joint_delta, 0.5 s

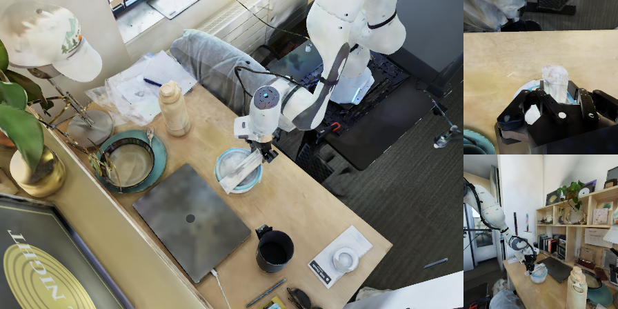R joints 13 9 -10 -139 2 147 0, 492 23 97, -1 -1 -100, -2 100 -1, 48. Camera 930 389 1219, -29 -34 -89, -75 67 -1

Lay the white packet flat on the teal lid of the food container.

R494507506507509502485461
